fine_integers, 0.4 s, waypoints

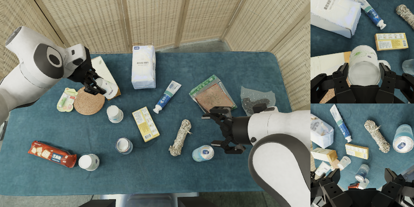R 344 -222 287, 19 52 -83, -84 -35 -41, 85. L 561 168 179, -5 -49 -87, -93 -29 21, 58. Camera 230 -35 876, 33 -2 -94, -3 -100 2
34375,-22236,28715,-21971,13198,1442,8494,56059,16837,17902,21895,-15344,3464,5759

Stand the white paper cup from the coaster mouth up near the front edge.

35528,-20048,26647,-20734,8016,2123,8493,50171,10434,19188,19199,-14598,6547,5701
